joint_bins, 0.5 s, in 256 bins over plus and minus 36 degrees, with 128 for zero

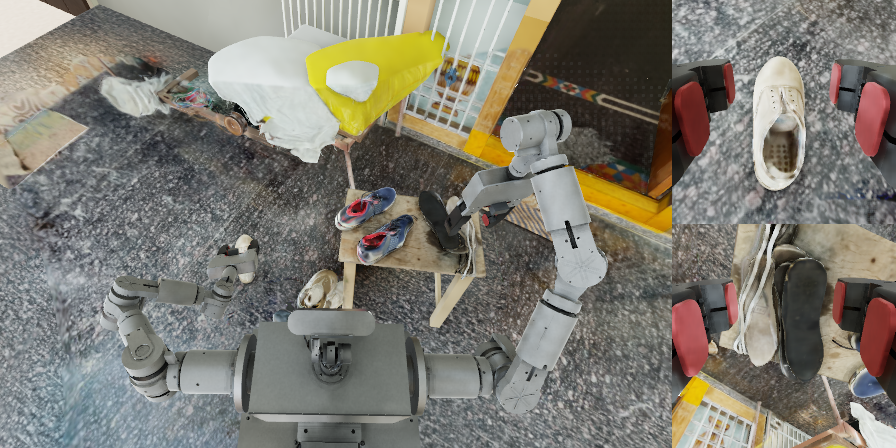R joints 44 74 145 36 130 -107 1, 442 -418 655, 11 2 -99, -23 97 0, 106. L joints 18 49 35 -107 -5 67 -123, 609 410 164, 71 12 -69, 17 -99 0, 106. Camera -144 1 1586, 53 -1 -85, 1 -100 2

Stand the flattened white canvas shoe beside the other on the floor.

128 128 128 128 128 128 128 254 130 177 94 142 75 151 173 255
